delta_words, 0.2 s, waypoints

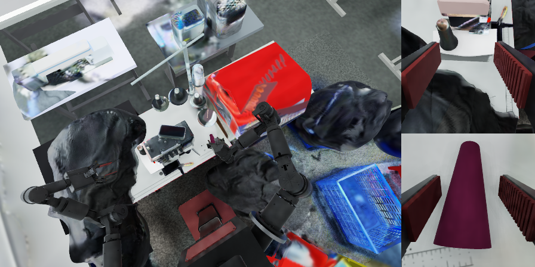R 93 1447 321, -19 85 49, 94 2 34, 60. L -478 1110 91, 54 76 36, 55 0 -83, 56. Camera 1467, 0 97 25, 100 0 0

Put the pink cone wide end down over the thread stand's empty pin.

R down 1 away 3 tipnear 15 cw 2 tipright 6 open 1 L right 0 tipaway 0 open 1
